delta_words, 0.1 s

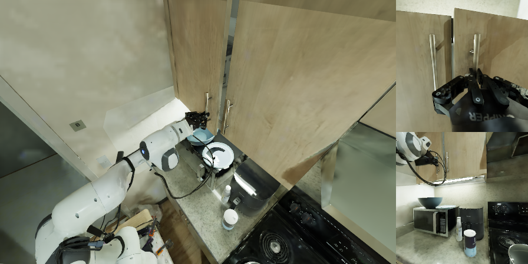R 39 491 587, 69 9 72, -73 2 69, 13. Camera 1208, 0 72 69, 100 0 0

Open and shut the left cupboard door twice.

R left 50 up 1 near 20 tipaway 1 cw 4 tipleft 1 close 12
